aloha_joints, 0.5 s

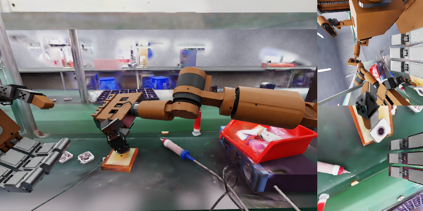R joints 23 100 -4 -62 65 24 22, 536 122 47, 7 -40 -91, -100 -7 -5, 61, tips -134 -48 135, -164 -119 132, -139 -146 130, -115 -172 117. L joints -87 42 -146 101 -150 -96 53, 357 240 224, -13 -93 35, -56 -22 -80, 69, tips -131 54 133, -163 133 128, -137 160 128, -111 184 116. Torso joints 205. Base. Camera 72 1 364, 94 0 -35, 0 -100 0
[-1.525, 0.732, -2.543, 1.767, -2.612, -1.672, 0.922, 0.57, -0.131, 0.054, 0.133, -0.163, 0.133, 0.128, -0.137, 0.160, 0.128, -0.111, 0.184, 0.116, 0.409, 1.751, -0.067, -1.078, 1.137, 0.427, 0.391, 0.54, -0.134, -0.048, 0.135, -0.164, -0.119, 0.132, -0.139, -0.146, 0.130, -0.115, -0.172, 0.117, 0.205, 0.000, 0.000, 0.000]

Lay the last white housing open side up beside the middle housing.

[-1.525, 0.732, -2.543, 1.767, -2.612, -1.672, 0.922, 0.56, -0.131, 0.054, 0.133, -0.163, 0.133, 0.128, -0.137, 0.160, 0.128, -0.111, 0.185, 0.116, 0.472, 1.771, -0.023, -1.162, 0.929, 0.590, 0.568, 0.53, -0.135, -0.048, 0.135, -0.164, -0.119, 0.132, -0.139, -0.147, 0.130, -0.116, -0.172, 0.117, 0.205, 0.000, 0.000, 0.000]
